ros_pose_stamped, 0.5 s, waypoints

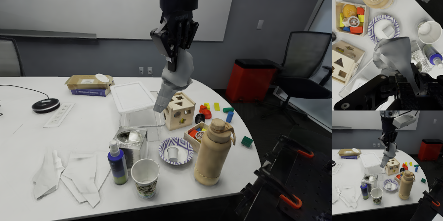R 471 178 419, 9 -11 -99, -8 99 -12, 14. Camera 231 451 530, 57 -60 -56, -70 -71 4
pose: {position: {x: 0.4705, y: 0.1785, z: 0.4192}, orientation: {x: -0.042, y: 0.997, z: -0.059, w: 0.040}}
gripper: {position: 0.0145}

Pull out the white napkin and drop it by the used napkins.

pose: {position: {x: 0.6372, y: 0.2920, z: 0.3523}, orientation: {x: -0.030, y: 0.987, z: 0.008, w: 0.156}}
gripper: {position: 0.0003}
